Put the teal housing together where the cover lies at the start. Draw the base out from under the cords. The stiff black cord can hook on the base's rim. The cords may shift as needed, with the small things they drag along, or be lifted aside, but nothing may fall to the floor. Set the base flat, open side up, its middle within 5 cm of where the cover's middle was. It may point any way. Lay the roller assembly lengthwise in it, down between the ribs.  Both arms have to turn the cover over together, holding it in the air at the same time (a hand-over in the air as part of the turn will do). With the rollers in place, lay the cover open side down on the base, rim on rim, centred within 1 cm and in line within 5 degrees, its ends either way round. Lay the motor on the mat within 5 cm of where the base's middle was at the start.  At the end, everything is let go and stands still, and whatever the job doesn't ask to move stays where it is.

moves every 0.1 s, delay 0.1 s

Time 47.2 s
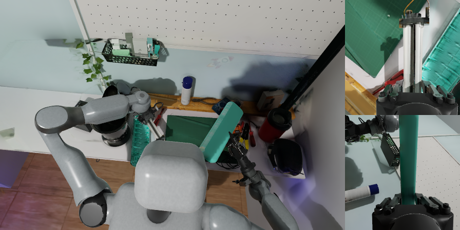C556 R568716371449455573537412471029e622709237 L469759407509597521415518450039e390663347

L490503480498518504490
L489504481498518505490
L489505484499516504490
L491504487499513503490
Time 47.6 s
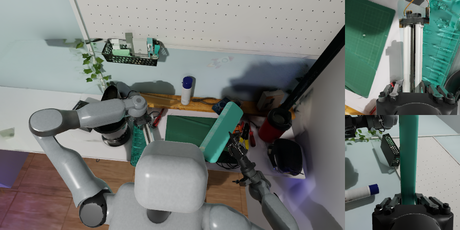C556 R568716371449455573537412471029e622709237 L464762398507599515404511473039e386664344

L492502490499510502490
L497498496500506501490
L497498498500505501490
L497498498501506501490
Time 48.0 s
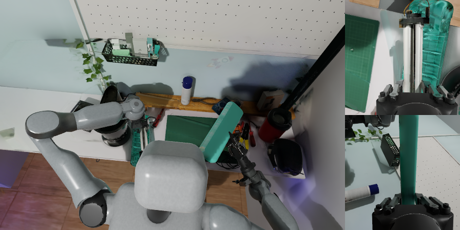C556 R568716371449455573537412471029e622709237 L461765394506599511401507485039e383665342

L496499497501505501490
L498498497500505501490
L499498498500504501490
L498497500501503501490
